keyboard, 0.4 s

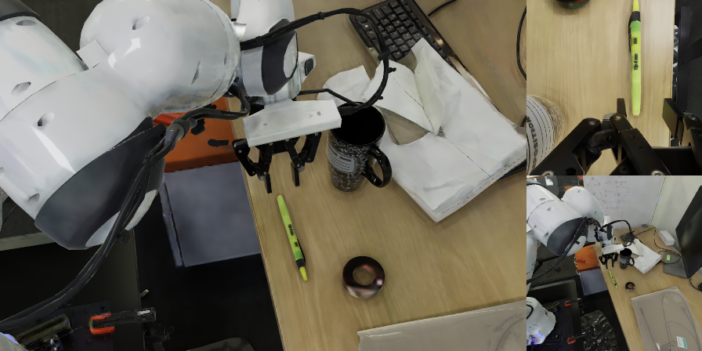R 30 940 583, 11 93 -36, -97 2 -26, 43. Camera 1011, 0 84 53, 100 0 0

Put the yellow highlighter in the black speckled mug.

> w1 x1
